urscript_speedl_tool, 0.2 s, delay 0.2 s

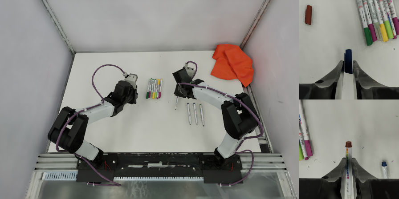R 137 877 534, 0 80 60, 96 17 -21, 9. L -113 875 520, 32 59 74, 94 -9 -34, 11. Camera 949, -3 87 49, 100 3 0

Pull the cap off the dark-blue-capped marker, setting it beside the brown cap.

speedl(in_tool([-0.071, 0.032, 0.004, -0.04, -0.16, -0.29]), a=5) # right
rq_move(255) # right
speedl(in_tool([-0.015, -0.122, 0.049, 0.07, 0.02, 0.05]), a=5) # left
rq_move(255) # left
